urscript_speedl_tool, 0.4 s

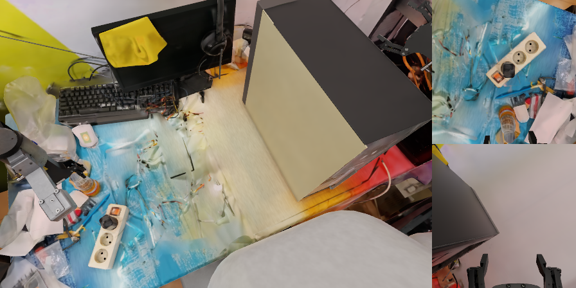R 416 374 502, -73 -14 67, 44 -84 31, 70. L -374 603 194, 0 100 -1, -73 -1 -68, 59. Camera 832, 0 89 45, 100 0 0

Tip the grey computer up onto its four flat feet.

speedl(in_tool([-0.001, 0.002, 0.001, 0.00, 0.00, 0.00]), a=5) # right
rq_move(0) # right
speedl(in_tool([0.000, 0.000, 0.000, 0.00, 0.00, 0.00]), a=5) # left
rq_move(37) # left
